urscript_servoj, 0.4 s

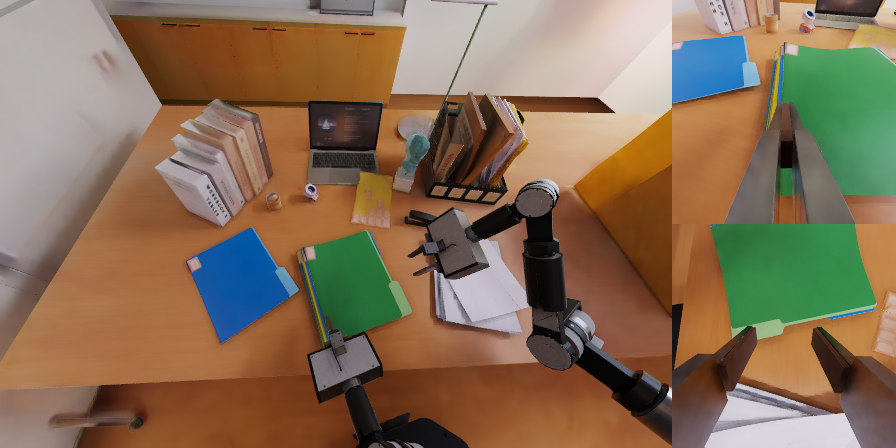R joints 162 -107 -82 -60 14 119 -60, 668 -95 162, 10 45 -89, 98 -18 2, 45. L joints -101 -104 157 -113 51 98 -49, 605 163 86, 87 5 -50, 5 -100 0, 0. Torso joints 497. Base. Camera 483 207 745, 52 -19 -83, -28 -96 4
servoj([2.8273, -1.8629, -1.4333, -1.0414, 0.2423, 2.0787, -1.0417]) # right
rq_move(99) # right
servoj([-1.7663, -1.8080, 2.7480, -1.9686, 0.8941, 1.7183, -0.8579]) # left
rq_move(255) # left
set_torso([0.497])
set_base([0.000, 0.000, 0.0000])

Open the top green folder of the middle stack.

servoj([2.8104, -1.8499, -1.4789, -1.0138, 0.2804, 2.0451, -1.0382]) # right
rq_move(104) # right
servoj([-1.7446, -1.8170, 2.7283, -1.9656, 0.9076, 1.6916, -0.8399]) # left
